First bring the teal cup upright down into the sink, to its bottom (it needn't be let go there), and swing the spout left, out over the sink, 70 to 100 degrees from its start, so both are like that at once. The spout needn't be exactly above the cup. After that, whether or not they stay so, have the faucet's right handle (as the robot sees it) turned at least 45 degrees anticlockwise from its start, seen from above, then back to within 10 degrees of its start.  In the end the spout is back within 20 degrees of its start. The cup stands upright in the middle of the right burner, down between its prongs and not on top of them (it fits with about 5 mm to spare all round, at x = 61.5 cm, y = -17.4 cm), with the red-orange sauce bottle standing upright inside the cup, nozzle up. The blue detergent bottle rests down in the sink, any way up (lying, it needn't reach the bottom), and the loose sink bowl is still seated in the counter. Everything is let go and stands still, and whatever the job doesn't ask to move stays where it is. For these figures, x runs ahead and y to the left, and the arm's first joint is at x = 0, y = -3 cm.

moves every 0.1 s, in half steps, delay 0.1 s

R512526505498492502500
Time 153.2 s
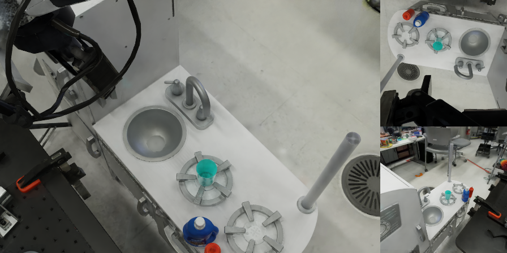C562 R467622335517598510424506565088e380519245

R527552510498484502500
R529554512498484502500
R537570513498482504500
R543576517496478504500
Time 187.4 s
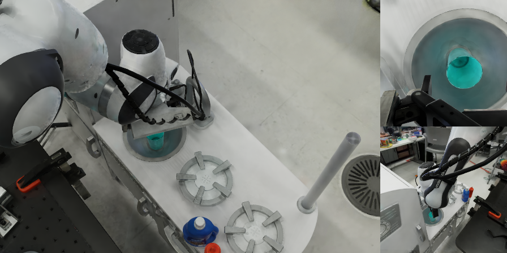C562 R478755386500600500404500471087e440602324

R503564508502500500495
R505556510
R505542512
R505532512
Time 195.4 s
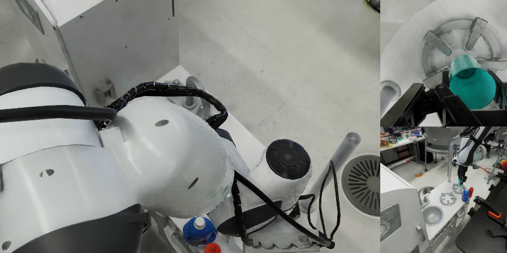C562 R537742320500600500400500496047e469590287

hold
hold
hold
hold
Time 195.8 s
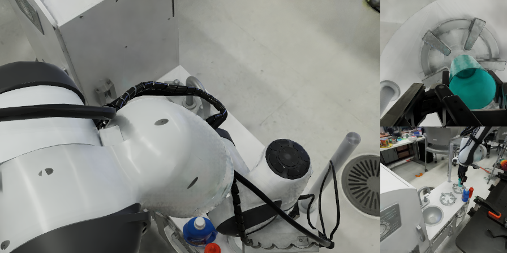C562 R537742320500600500400500496047e469590287

hold
R502508502
R504514506
R504520506
R506528506
R506532506
R509534507
R511534507
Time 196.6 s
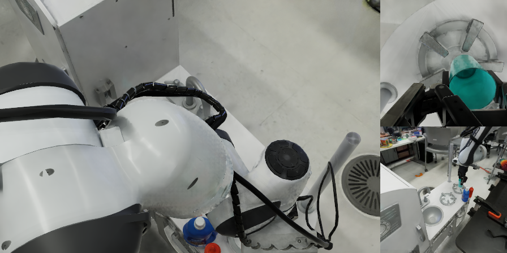C562 R536743320499600500400499496047e469590287

R515534509
R515534509
R517536509
R517536509
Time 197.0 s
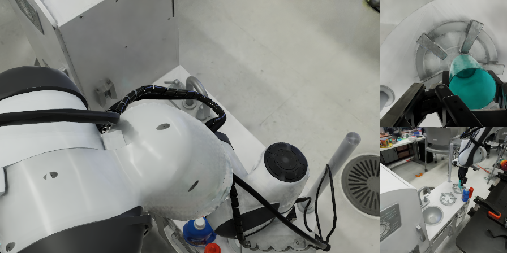C562 R536745320499600500400499496047e469592287

R517536509
R515532509
R515528509
R513528509
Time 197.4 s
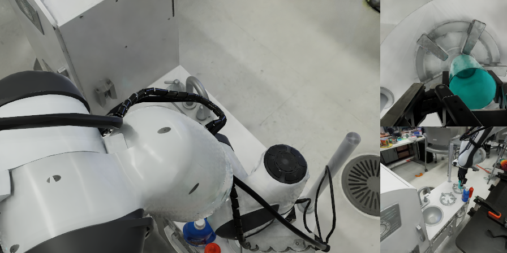C562 R536746320499600500400499496047e469593287

R513528509
R513528507
R513528507
R509524507
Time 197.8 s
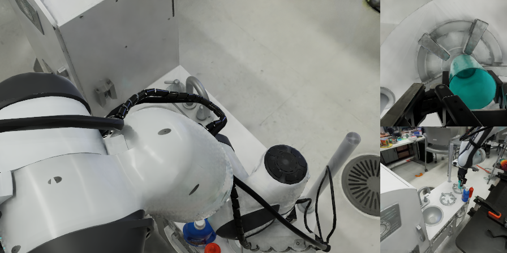C562 R537747320499600500400499496047e469594287

R509514507
R508504505
R502506504
R500504500
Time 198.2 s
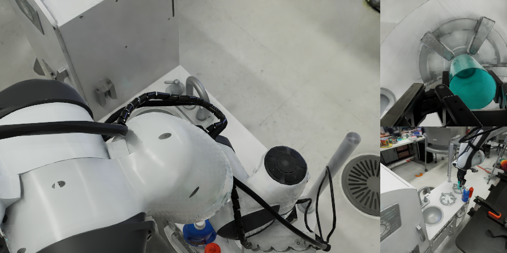C562 R538749321500600500400500496047e469597287

R500504500
R500504500
R500502500498502500532
R500500498498502500532
R498494498500502500532
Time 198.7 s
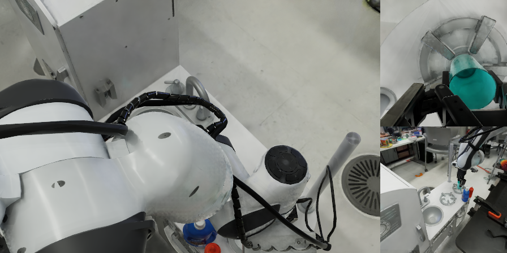C562 R538749321500600500400500496047e469597288

R500486498500502500524
R504452498500502500517
R504424500500502500508
R490382497500500500500
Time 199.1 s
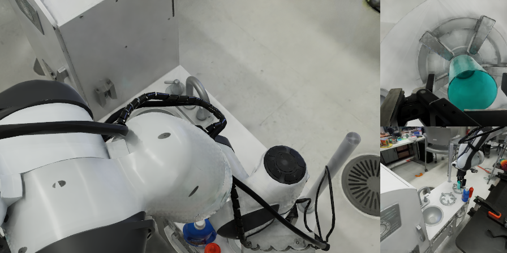C562 R538749321500600500400500496080e469597288

R469348492498498502500
R433358485498494504505
R402378481498490504505
R380404476498488504500
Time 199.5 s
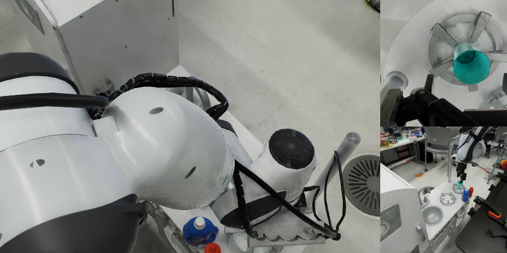C562 R538736323502600500400502494084e468585288

R398432479500490502500
R396448479500488502500
R400458479502488500500
R404464481502488500500
